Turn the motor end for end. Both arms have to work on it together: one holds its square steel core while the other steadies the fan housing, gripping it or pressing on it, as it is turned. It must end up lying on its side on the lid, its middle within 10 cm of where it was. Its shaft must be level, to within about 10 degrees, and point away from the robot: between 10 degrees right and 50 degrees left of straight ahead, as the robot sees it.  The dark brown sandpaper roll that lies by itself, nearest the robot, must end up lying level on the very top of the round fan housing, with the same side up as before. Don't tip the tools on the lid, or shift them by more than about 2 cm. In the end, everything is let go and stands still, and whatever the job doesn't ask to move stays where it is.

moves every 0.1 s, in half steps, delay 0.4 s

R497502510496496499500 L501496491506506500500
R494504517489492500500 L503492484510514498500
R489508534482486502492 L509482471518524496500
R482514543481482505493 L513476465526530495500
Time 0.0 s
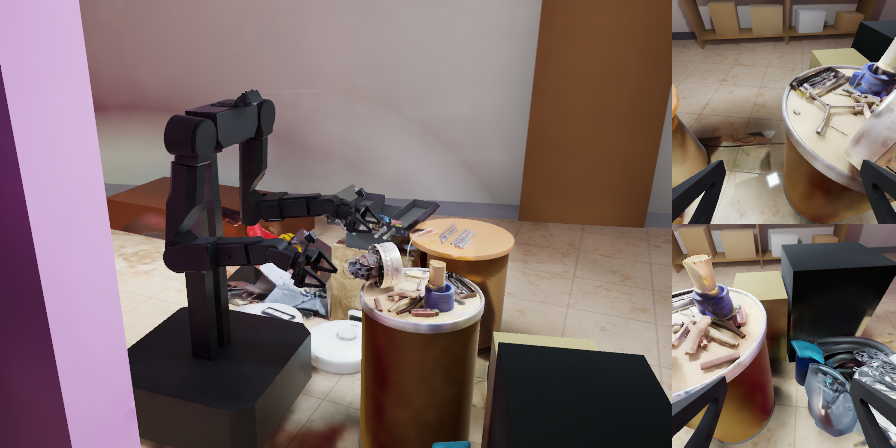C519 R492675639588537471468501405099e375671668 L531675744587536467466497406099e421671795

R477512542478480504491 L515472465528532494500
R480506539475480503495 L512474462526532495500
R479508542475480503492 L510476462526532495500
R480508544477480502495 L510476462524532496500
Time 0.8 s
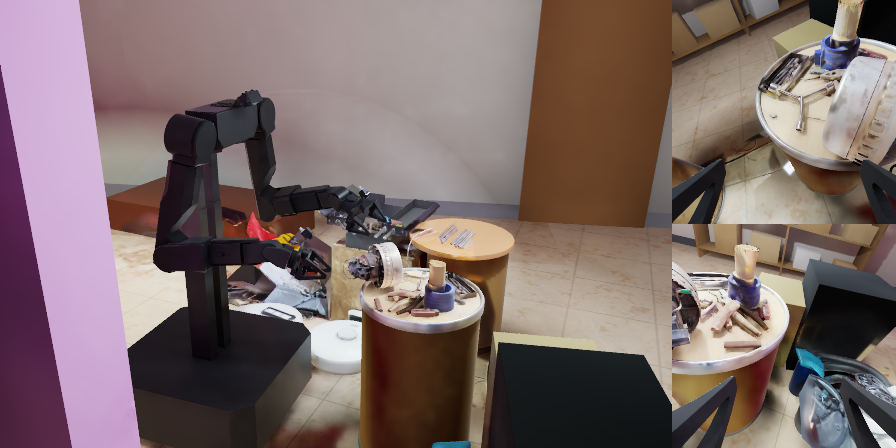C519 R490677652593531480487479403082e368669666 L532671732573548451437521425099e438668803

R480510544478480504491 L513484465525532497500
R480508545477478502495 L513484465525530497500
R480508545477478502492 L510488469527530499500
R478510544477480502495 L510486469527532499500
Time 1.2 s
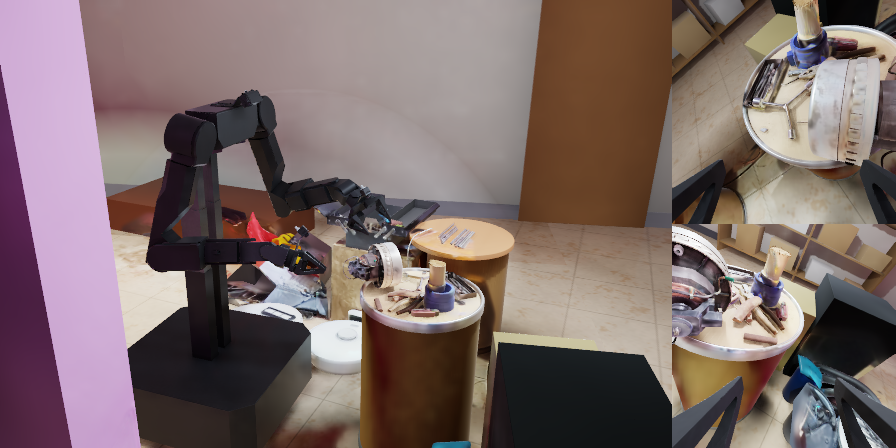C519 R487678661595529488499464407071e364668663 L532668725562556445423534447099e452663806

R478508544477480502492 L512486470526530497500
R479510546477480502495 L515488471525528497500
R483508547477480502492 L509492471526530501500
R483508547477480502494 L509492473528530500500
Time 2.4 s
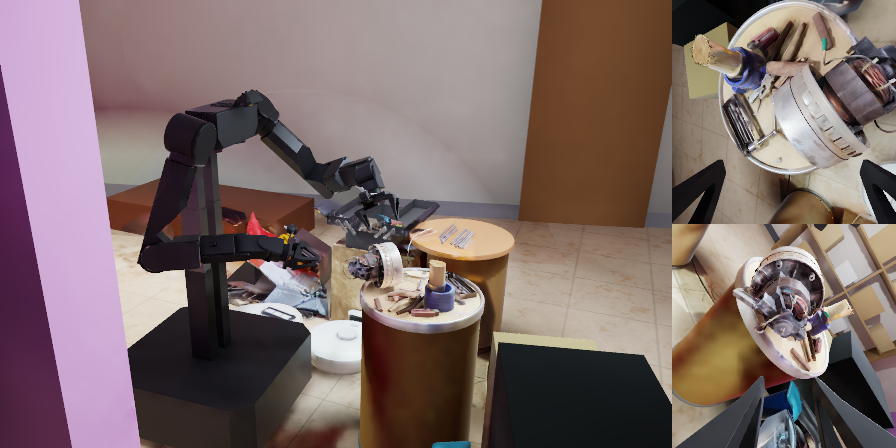C519 R481682688595530508529424441037e363666657 L534661708530584455415545527099e491639796

R543504565476498494491 L473508474526530501500e546432462
R544502563474500493494 L474506471525530499500e547424459
R549502563476500492491 L480506482528532496500
R547504566476500492494 L480510482527530499500
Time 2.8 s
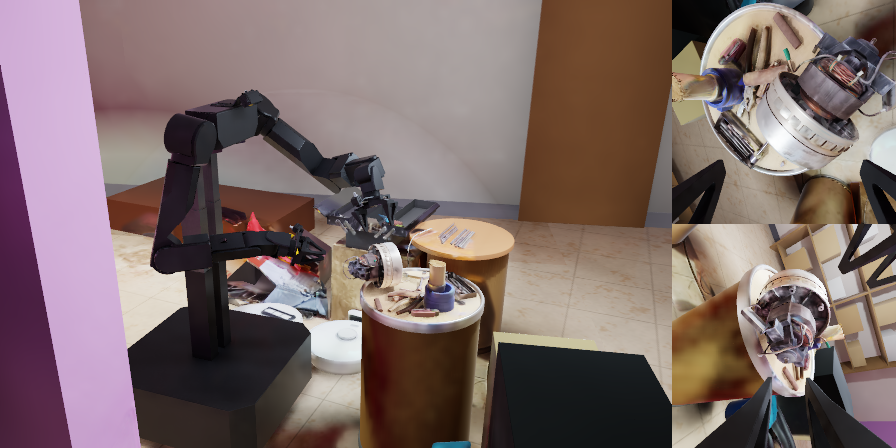C519 R487682699596526505526413458025e371669662 L529662704521591466424538553099e499631789

R552504562476502494494 L471514474526530501500e527436441
R556504560478502497500 L474512475523530500500e527430439
R541502542484502497500 L492504490518520498500
R542500534489504498500 L490510491516516498500
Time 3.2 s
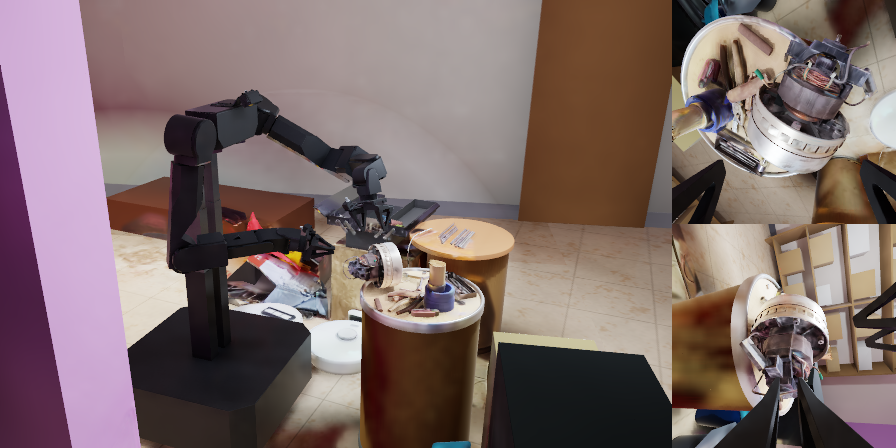C519 R495682710598520500520405476012e382672669 L525663700517596479439527574099e506619781

R539508526488506502500 L482518492517518500500
R546500532490506502500e568494516 L480516486515518501500e508460457
R535492526493504498500e559492504 L489504487509512501500e508452465
R529498521494500500495 L506500498511510494500
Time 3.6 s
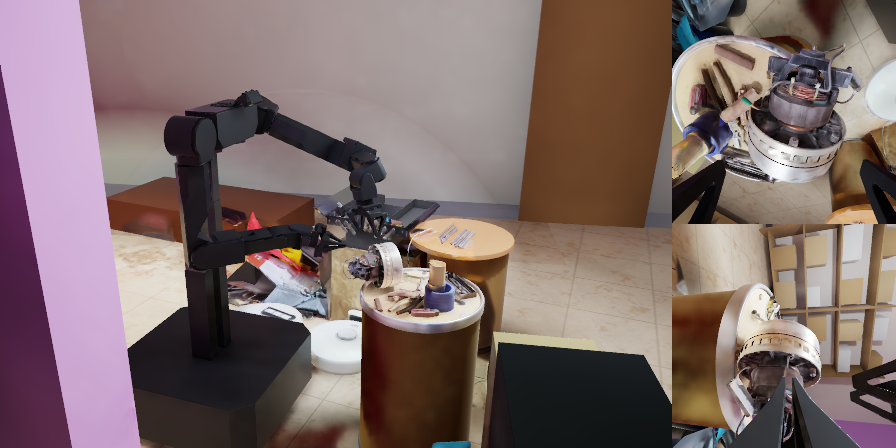C519 R504682719598517494516402488005e394673676 L522664697515598490453516587099e510609772

R522506513495504504495 L499506496508508499500
R522500520 L490512495508508499500
R524492514497502499500e540492500 L489510493508508499500e503468473
R521494510496504499500e540490494 L490510497506508500500e503460473
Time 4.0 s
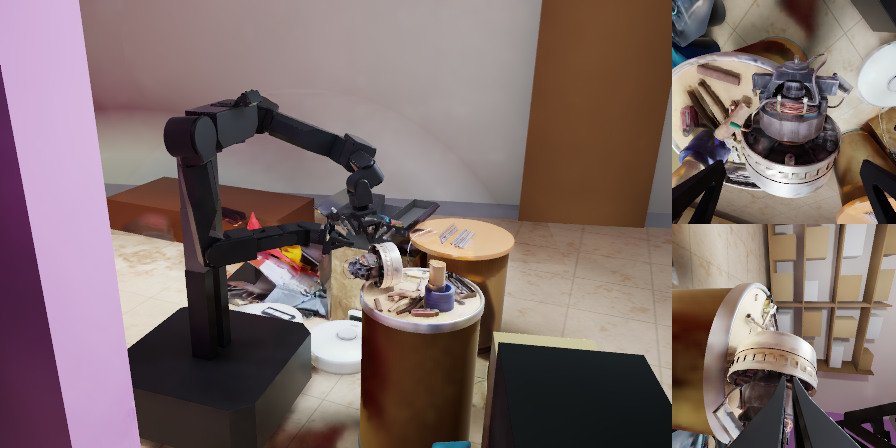C519 R511682722598516488516401494003e404672679 L519667696513599497462508592099e511604766

R521498511 L503500497509508495500
R516502509496502501500 L497498492506508498500
R515502512 L488506491504508501500
R513494512e525494497 L494504496e500476483
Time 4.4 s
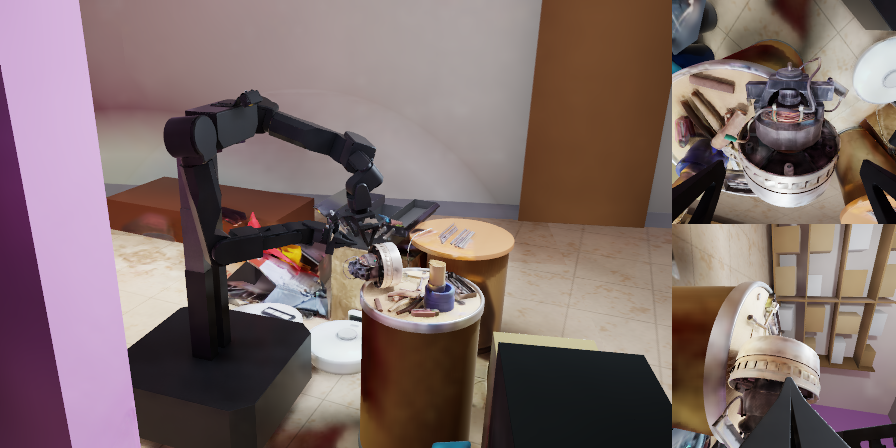C519 R514682724597518485517402495000e408671681 L517669696512599501466503594099e511601763

R508492505e521494492 L497504499e502474487
R505496502 L507496502504504494500
L499496496
L496500495
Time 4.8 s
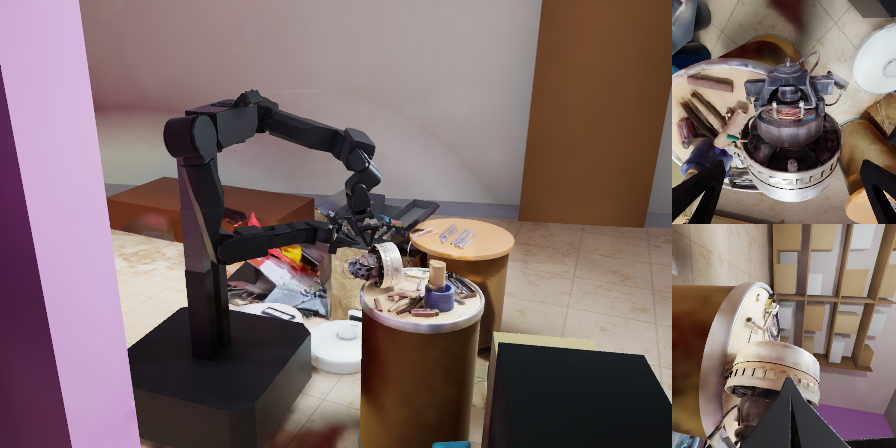C519 R517683725597518483518402496000e412670681 L517669695513599503470501595099e511598760

L494500496
L497500497
hold
hold
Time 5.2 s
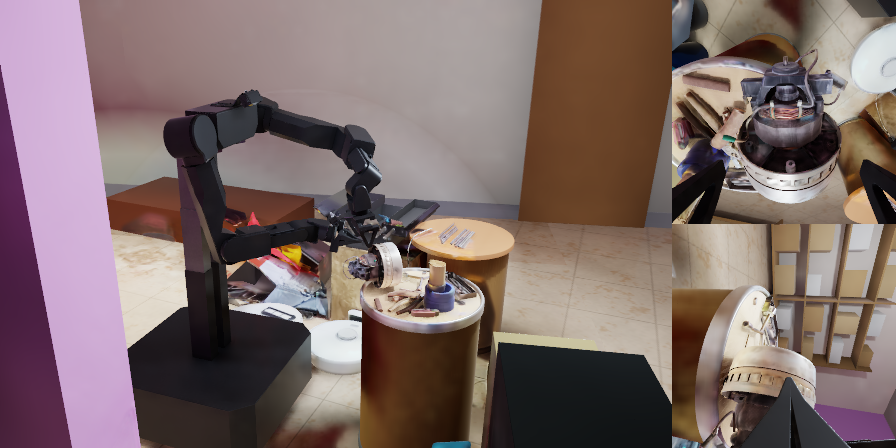C519 R518681727597518483517402496000e414670681 L517669695514599504470500595099e511595759

hold
hold
hold
hold
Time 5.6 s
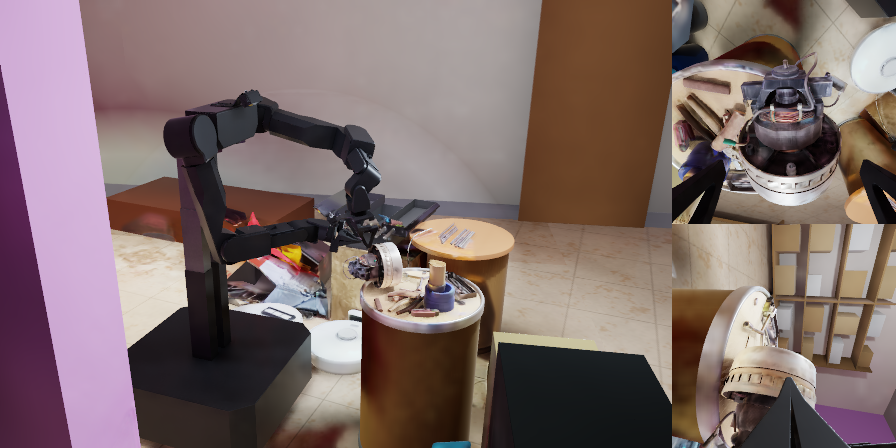C519 R518682727597518484518402497000e414670681 L517670695514599504471500596099e511595758

hold
R501502497 L508514504500498500500
R503504497 L517528505500496500500
R503504497 L510544509499494504500e499510496
R504504494 L503556514500494506500e497510497
R504504494e521492482 L508550521
